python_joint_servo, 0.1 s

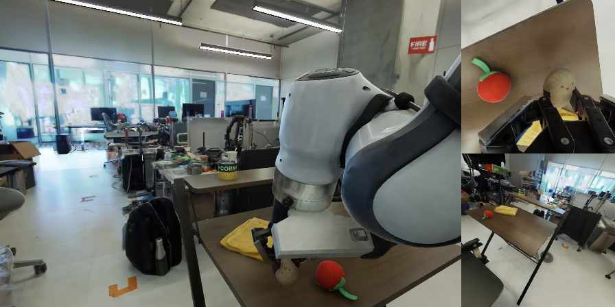R joints 51 46 -21 -112 -5 165 61, 574 297 66, 27 -12 -96, 34 94 -2, 31. Camera 275 550 345, 90 -41 -17, -41 -91 2
arm.servo_j([0.887, 0.803, -0.366, -1.957, -0.082, 2.876, 1.064])
arm.gripper.move(0.031)

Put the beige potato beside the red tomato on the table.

arm.servo_j([0.907, 0.857, -0.372, -1.989, -0.079, 2.976, 1.101])
arm.gripper.move(0.000)
